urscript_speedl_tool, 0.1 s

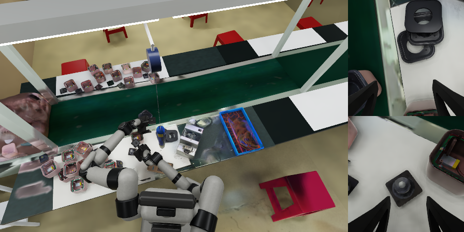R -236 1239 469, -62 65 43, 61 7 79, 45. L -149 1160 607, 50 84 22, 12 18 -98, 66. Camera 1304, 1 86 51, 100 -2 0

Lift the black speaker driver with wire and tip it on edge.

speedl(in_tool([0.024, 0.006, 0.020, -0.03, -0.17, -0.10]), a=5) # right
rq_move(125) # right
speedl(in_tool([-0.005, 0.003, 0.005, 0.00, 0.00, 0.00]), a=5) # left
rq_move(63) # left
